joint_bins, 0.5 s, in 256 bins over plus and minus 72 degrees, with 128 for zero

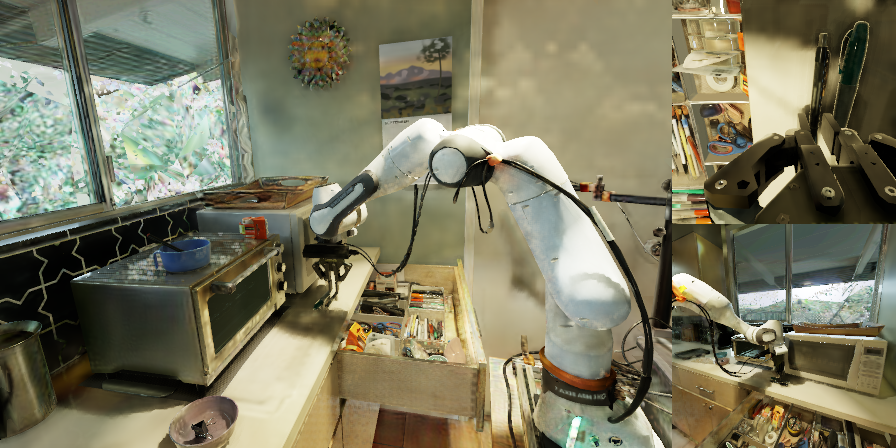R joints -3 26 -19 -100 5 128 61, 624 -236 49, 0 -8 -100, 100 10 0, 19. Camera 193 758 508, 37 -90 -22, -93 -37 -5

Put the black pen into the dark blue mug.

128 128 128 128 128 128 128 59
